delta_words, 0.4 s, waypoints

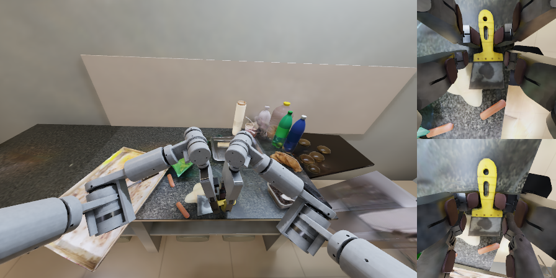R 108 752 419, -7 100 0, 10 1 -100, 25. L 64 728 417, 24 97 2, 6 0 -100, 102. Base. Camera 760, 2 60 80, 100 -4 0

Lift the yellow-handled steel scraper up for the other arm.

R up 3 tipaway 0 close 2 L tipaway 0
